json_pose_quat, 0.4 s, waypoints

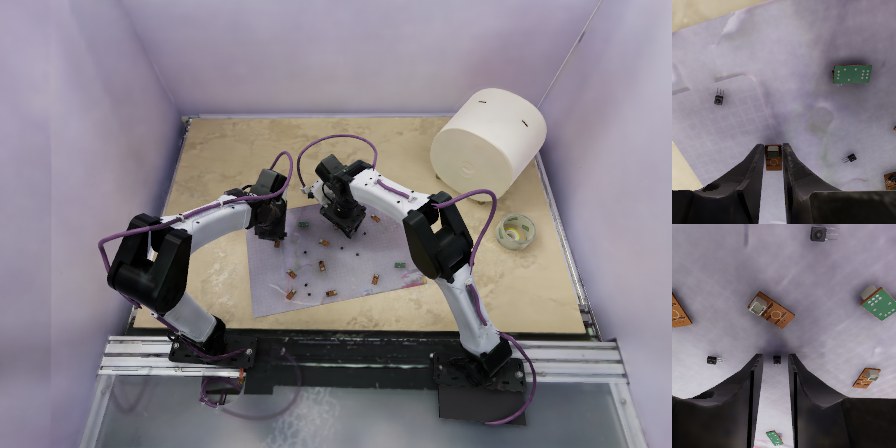R 337 7 17, 8 15 -98, 85 -52 -1, 20. L 300 199 36, 38 -2 -92, 0 -100 2, 13. Camera -139 -23 915, 48 7 -87, 8 -100 -3
{"right": {"position": [0.337, 0.007, 0.017], "rotation": [0.046, -0.869, -0.486, -0.074], "gripper": 0.020}, "left": {"position": [0.300, 0.199, 0.036], "rotation": [0.009, 0.981, 0.002, 0.195], "gripper": 0.013}}

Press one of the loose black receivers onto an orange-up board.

{"right": {"position": [0.338, 0.007, 0.017], "rotation": [0.046, -0.870, -0.485, -0.074], "gripper": 0.019}, "left": {"position": [0.296, 0.200, 0.020], "rotation": [0.000, 0.985, 0.001, 0.170], "gripper": 0.000}}
